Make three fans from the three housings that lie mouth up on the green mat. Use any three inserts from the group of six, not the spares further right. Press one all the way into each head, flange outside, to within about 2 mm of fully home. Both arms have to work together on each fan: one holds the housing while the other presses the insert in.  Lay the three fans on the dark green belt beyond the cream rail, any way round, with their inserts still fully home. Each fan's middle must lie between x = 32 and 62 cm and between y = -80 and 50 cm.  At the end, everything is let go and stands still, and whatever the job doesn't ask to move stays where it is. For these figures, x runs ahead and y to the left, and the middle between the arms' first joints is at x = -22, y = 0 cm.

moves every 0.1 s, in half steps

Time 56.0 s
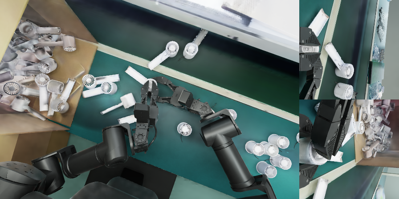C585 R494685281417539540543500590056e576636174 L495673282507550586600498493014e407649194

hold
hold
L500484500
L500466500
L500442504
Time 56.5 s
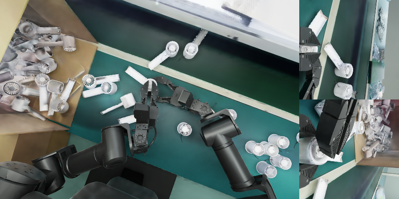C585 R494685281417539540543500590056e576636174 L495670281507551586600499492014e408649195

L500432504
L502452504
L502480504
hold
hold
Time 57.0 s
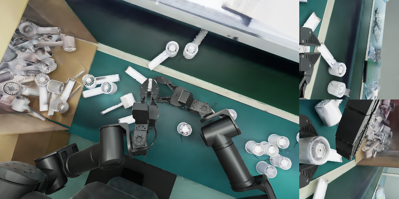C585 R494685281417539540543500590056e576636174 L495663282507551586600499492014e408649195

L497500488499506498540
L496502476499512498540
L492506466499516498540
L493506464497518499531
L492506462497516499520
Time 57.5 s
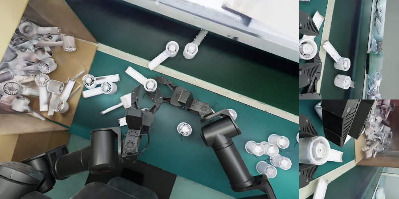C585 R494685281417539540543500590056e576636174 L494663275518551584598497481063e399646195

L492504462497516499511e454478485
R503480501501502502490 L492506462497518499500e452476486
R503462501 L490506465498516501500
R517444510500512500490 L488504466498516501500
R529440518500520500490 L491504465497516499500
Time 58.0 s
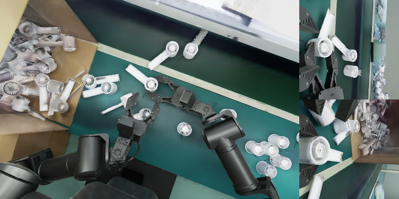C585 R496678281419539544548501588056e578634171 L492664266531553579594496466070e387640194

R536442519503524501490 L491506465497516499500
R542450521503526501490 L491506465497516499500
R549462523500528500490 L491506465497516499500
R557470526500528500490 L491504465497516499500
R559480527501528502490 L491504465498516501500
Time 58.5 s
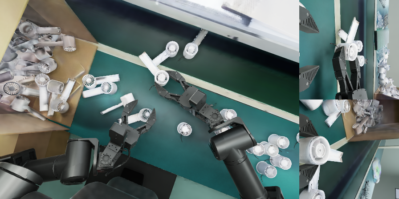C585 R507668287431538562567501574056e581632165 L491666258542554573588494453070e376633196

R562488528503528501490e491506473 L491504465498516501500
R561494526500526500490e486510478 L493506464499518498500
R560494529501526502490 L492506462499518498500
R561492530501526502490 L491508463497516499500
R560494529501528502490 L492506462496516500500
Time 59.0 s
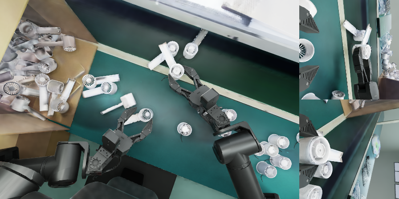C585 R522668294448538576583501556056e579634160 L489667249553554565580492441070e367624201

R560494529501528502490 L491504465498516501500
R558496528501526502490 L493502468497516499500
R561496530500526500490 L496502480500508500500
R563498530500526500490 L498502494
R563496530501526502490
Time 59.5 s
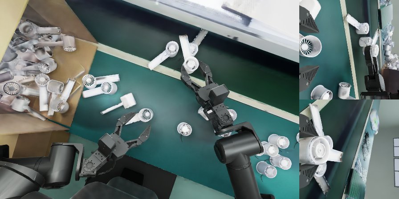C585 R537667301466538586593501536056e576636160 L488667244558555560575492435070e363619204

R562498528501528502490
R562500528501528502490
R562502528501526502490 Le498498510
R565504529500528500490 Le498498512
R565504529500528500490e464520518
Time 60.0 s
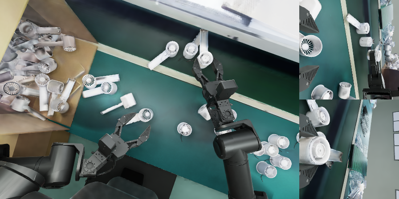C585 R552669307487538592599501514056e570639162 L488667244558555560575492435070e363619205

R559510531501528502490e460522519
R560518529501528502490
R549530523501524502490
R541532519503520501490
R525528513500514500490
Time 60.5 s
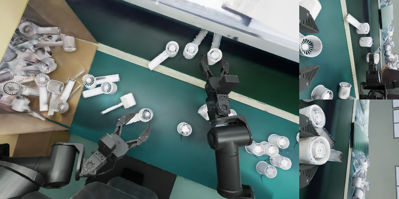C585 R563676312505538592600502494056e562643165 L488667244558555560575492435070e363619205

R515524509500508500490
R509520507
R508524503
R506520504
R504514505500504500490
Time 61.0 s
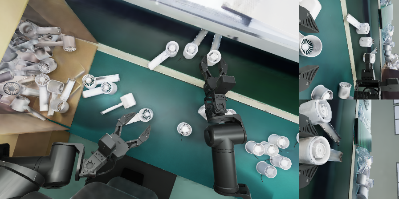C585 R565682312507538592600502491056e560644167 L488667244558555560575492435070e363619205

R504510505 Le498498512
R502506506 Le498498512
R506508504
R504506505
R504506505
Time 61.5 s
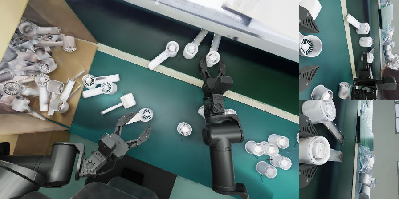C585 R565685312508538592599502490056e559644167 L488667244558555560575492435070e363619207

R502500506e511496504
R502496504e510496502
R505496502
R505496502
R507498501
R507498501
R505496502
R503498503
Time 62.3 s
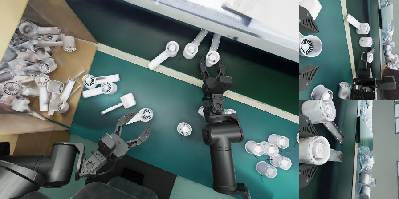C585 R565685313508538592599502490056e560644168 L488667244558555560575492435070e363619207

hold
hold
hold
hold
R500498500502500499519 L501512506497500499500
R500498500502500499519 L504524514
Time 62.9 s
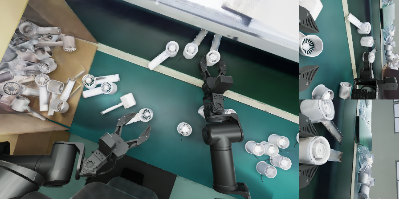C585 R565684313509537593599502490061e560644168 L488669244558555559575491435070e363619207

R499502498500498500517 L507530521
R499504498498498501507 L509530520
R499488487 L510530519
R499470478 L512530519
R493462464500492500500 L514526518
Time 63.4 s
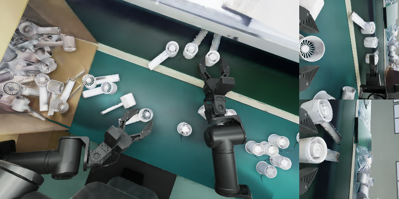C585 R565681310507538592600502491073e563643165 L491677249558555559575491435070e366623206

R488468453499486498500 L513522514
R485478444497478497500 L508512508500500500460
R481484441496474495500 L503504501500502500460
R483490440496472495500 L502500499499502498460
R480494439494470496500 L500500500500500500460
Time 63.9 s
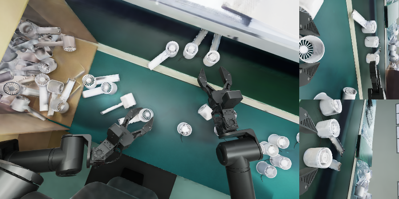C585 R560676297489540591599500512073e573637153 L492679250559555559575490434056e368625206

R480494439496470495500 L501486502500498500460
R480494439496470495500 L503474501500498500460
R478498438494468496500 L511470511499496498490
R480496439496468495500 L519476518500492500490
R481496441496468495500 L524480527502490499490
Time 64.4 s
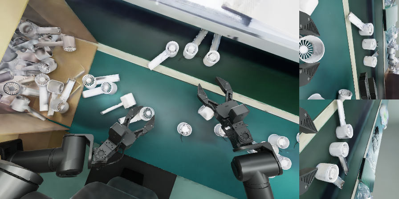C585 R555674283466544583592497539073e585625144 L494675252556556561578491438056e370628205

R478500440493468494500 L529486527501488497490
R478498440495468493490e525462476 L529492527499488498490
R478496440496468495490e521464478 L528496525499488498490
R480498439494470496492 L526496526502488499490
R480496439496470495500 L528500525500488500490
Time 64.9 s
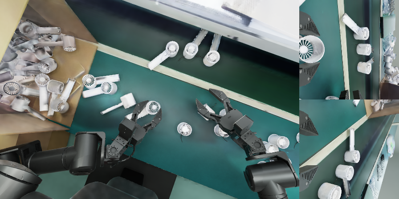C585 R550673268447549569578496563064e592615139 L500674259549556567584491446056e381637202

R478496440496468495500 L528500525499488498490
R478498438494468496500 L526500526501488497490e550530481
R481498441494468496500 L526500526500488500490
R480500439494468496500 L526500526500488500490
R483500440495468493500 L526498530502488499490
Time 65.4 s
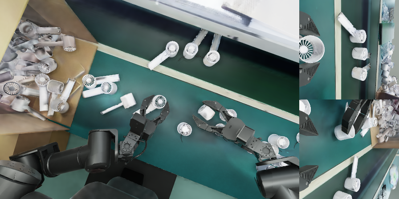C585 R544672253431554549556497583064e598606139 L506674265541555572589491456056e393644198

R483500440495468493500 L526502526500488500490
R483498440496468495500e509480501 L528500525500488500490
R484498442494470496500e506486499 L525500524500490500490
R490500465497482497500 L517500514500494500490
R490498472499486498500 L514500513499494498490
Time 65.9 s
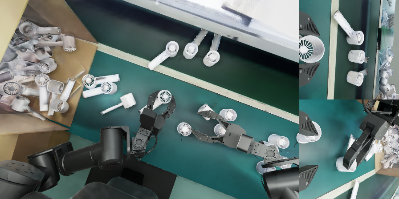C585 R540672241424558531536498593064e600601139 L512675270535556575593491463056e404649198

R486496467497482499500 L514500513502494499490
R487498464497482497500 L513498516502494499490
R491498473499486498500 L511498511500494500490
R493498483499492498500 L508498508e508504518
R494500485497494499500 L507498506e504504524
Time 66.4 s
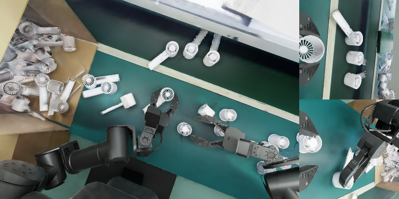C585 R538671235422559522526499596064e601599140 L514675273532556577594491468056e409650199

R493500483497492499500 L508498508502498499490
R493500483498492501500 L509498507
R494498485500492500500 L509500507499496498490
R496498486499492498500 L508498509
R496500486499492498500 L508498509500496500490e508504525
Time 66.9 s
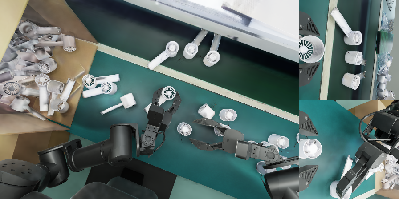C585 R537671232422560517521500598064e602598141 L516675274530556577595491470056e411651201

R496498491499494498500 L505498507e504502529
R496498495 L505498502
R498498496
R498500496
R498500496
R498500496
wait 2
R491514499 L500506500
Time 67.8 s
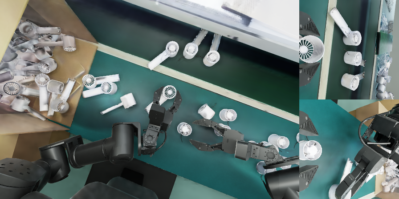C585 R537672231422560515518500598064e602599141 L516675275529555578595491471056e411651204

R484528503 L500514500
R479536507 L498520501502500504490
R480536509 L497520499
R482532508 L499512498501500502519e497500514
R486526508 L500502500501500502519e497500519
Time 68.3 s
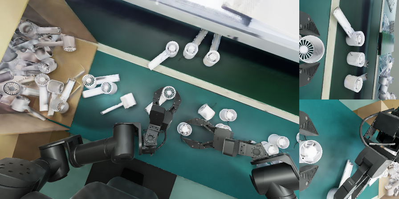C585 R532680232422560514518500598064e598607141 L516678275528555578595492471062e411651205

R493514505501502502460 L501498502501500502517
R500504504501502502460 L502500499500500500508
R502502504500500500460 L499490492
R501502502500500500460 L494478485
R500484504497504503460 L493470479498500494500
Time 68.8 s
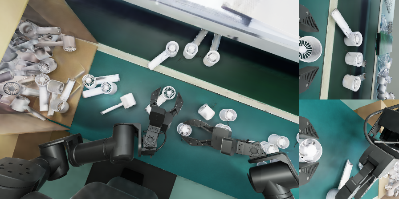C585 R531680232421560515518500598049e597609141 L515675274528555578595492471074e410651206

R501466506495506504460 L493472479494500492500
R501462513490514513490 L495476483492498486500
R501468517485522522490 L495476489490496482500
R502480519480524524490 L496482491490496481500
R501486522480524524490 L495484493490496481500
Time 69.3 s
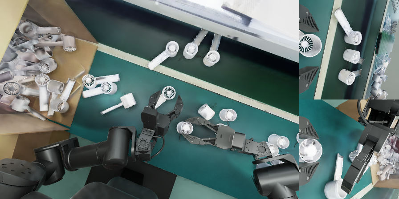C585 R530673235415549520532516593049e597608140 L515669270535556575594476474074e407650202

R501486523482524523490e482524488 L495488493490496481500
R501488523482526525490 L496488495490496481500
R501488522482526525490 L496490495490496481500
R502492521480526524490 L497490497490496481500
R502490521481524526490 L497492497490496481500e484494494
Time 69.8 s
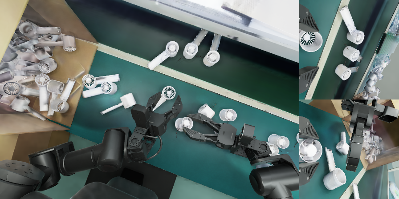C585 R530669241412534533545540580049e593612138 L515666269543556571588458480074e404648198

R501490522482524525490 L497490497490496481500e485494496
R501490523482526523490 L498490496490496481500
R501488522480526524490 L498490496490496481500
R500488520481524526490 L498492496490496481500
R500488520482524525490 L497492497490496481500
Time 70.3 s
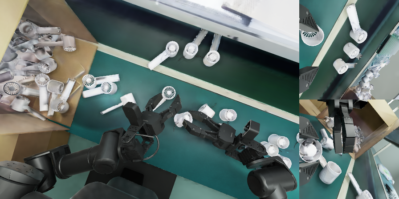C585 R530666247415522548550562560049e589616135 L516663268551553567579441487074e401647196

R500490520482524525490 L497492497490496481500
R500490520481524526490 L497492497490496481500
R500488520481524526490 L497492497490498481500
R500486520482524525490e465524480 L497490497490498482500
R498486520482524525490e463524479 L497490499490496482500
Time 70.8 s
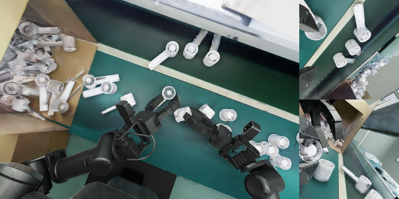C585 R531664252423513563544582537049e583620131 L516660267559550564568427494074e398646192

R499486522482526525490 L498490496490496481500
R500486520482524525490 L497490497488496481500
R499486518483524527490 L497490499488496481500
R499486518483524527490 L497488499490496481500
R497486519481524526490 L499490498490496481500
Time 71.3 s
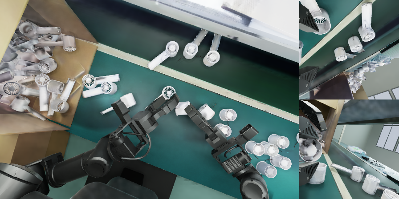C585 R531661257437509577530594513049e574625127 L516657266566545560554416503074e397644188

R498486520482524525490 L499490498490496481500
R498484520483524527490 L499490498490496481500
R500486520483524527490 L497490497490496481500
R498484520482524525490 L497490497490494481500
R498484520482524525490 L497490499490494481500
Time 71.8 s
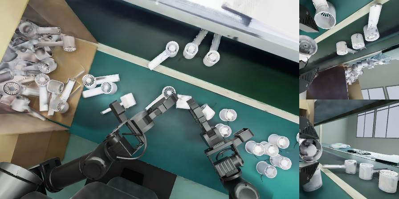C585 R532658262453511587509599492049e564629123 L516654265571537559538408512074e396643185

R494484518484524524490e438520487 L499490498490496481500e493496499
R496488511492514517490e453514492 L497494499493498488500e492498506
R496488511493512514490 L501494497494500492500
R501492513490514513490 L502490499495498489500
R497486512492514517490 L500492500495498489500
